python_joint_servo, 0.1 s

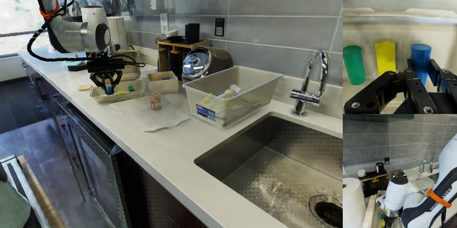R joints 19 34 19 -117 -15 160 -15, 494 410 36, 10 18 -98, -88 48 0, 26. Camera 77 -441 370, 60 65 -46, 72 -70 -5
arm.servo_j([0.330, 0.593, 0.326, -2.046, -0.258, 2.797, -0.265])
arm.gripper.move(0.026)

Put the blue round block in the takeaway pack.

arm.servo_j([0.328, 0.579, 0.327, -2.059, -0.257, 2.793, -0.266])
arm.gripper.move(0.001)
